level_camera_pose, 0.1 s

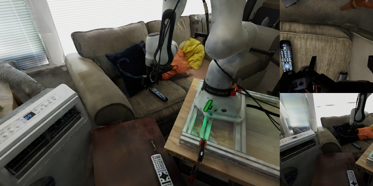R 78 635 858, 1 100 -2, -81 0 -59, 89. Camera 765, 0 63 78, 100 0 0
R519659464501600498419500441089

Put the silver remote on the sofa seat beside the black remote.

R517657453500600500419500441089
